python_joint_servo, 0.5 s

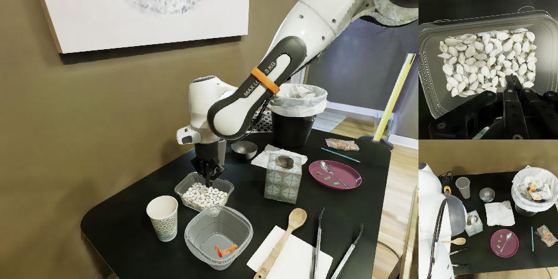R joints 1 43 19 -100 -17 139 -70, 617 212 98, -3 2 -100, -99 -13 3, 3. Camera 214 600 562, 63 -62 -47, -72 -70 -4
arm.servo_j([0.017, 0.753, 0.332, -1.752, -0.303, 2.426, -1.220])
arm.gripper.move(0.003)

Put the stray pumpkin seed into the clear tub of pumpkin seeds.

arm.servo_j([0.053, 0.844, 0.288, -1.692, -0.350, 2.477, -1.196])
arm.gripper.move(0.000)
